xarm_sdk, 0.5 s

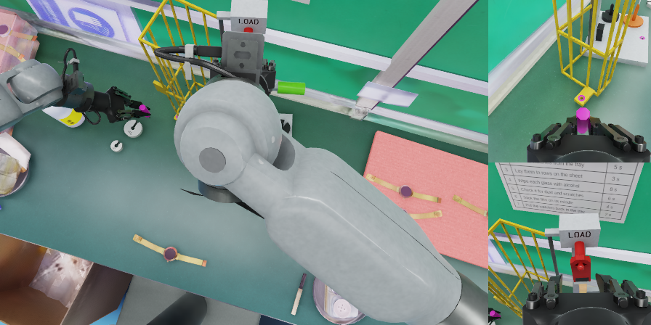R 585 -53 479, 66 16 -74, 23 -97 -1, 49. L 569 226 100, 30 -57 -77, -88 -47 0, 17. Camera 295 -137 997, 23 7 -97, 28 -96 0
right.set_servo_cartesian([585.0, -53.2, 478.5, -179.3, -42.7, 12.6])
right.set_gripper_position(469)
left.set_servo_cartesian([568.6, 225.9, 100.2, 179.8, -39.9, -62.1])
left.set_gripper_position(160)

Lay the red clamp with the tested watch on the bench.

right.set_servo_cartesian([607.0, -52.2, 460.2, -180.0, -43.0, 12.8])
right.set_gripper_position(480)
left.set_servo_cartesian([568.6, 225.6, 100.1, 179.8, -39.9, -61.9])
left.set_gripper_position(0)
